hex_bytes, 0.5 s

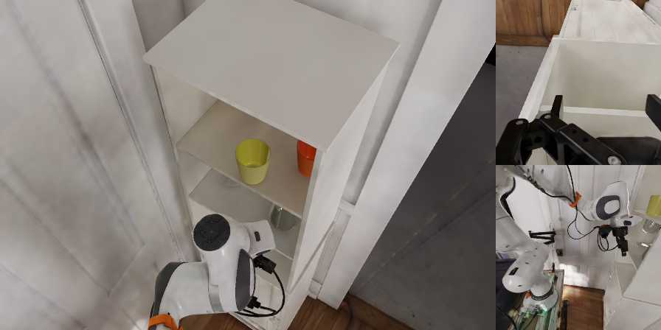R 2 1032 406, 21 95 23, -85 6 52, 88. Camera 1077, 0 83 55, 100 1 0

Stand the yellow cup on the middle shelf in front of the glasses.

6348943A87293CA79A016
